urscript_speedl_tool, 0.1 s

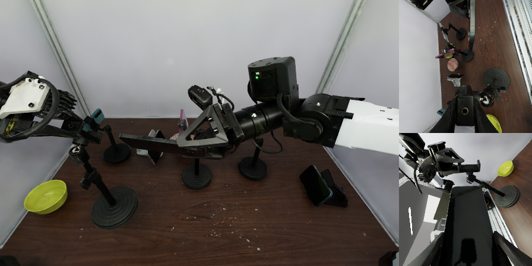R -23 235 248, -93 20 -30, 2 86 50, 71. L -227 208 270, 55 74 38, -13 52 -84, 25. Camera 583, 0 63 77, 100 0 0

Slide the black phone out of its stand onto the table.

speedl(in_tool([-0.090, 0.131, 0.015, -0.21, -0.08, -0.42]), a=5) # right
rq_move(171) # right
speedl(in_tool([-0.066, -0.038, 0.042, 0.12, -0.19, -0.26]), a=5) # left
rq_move(255) # left
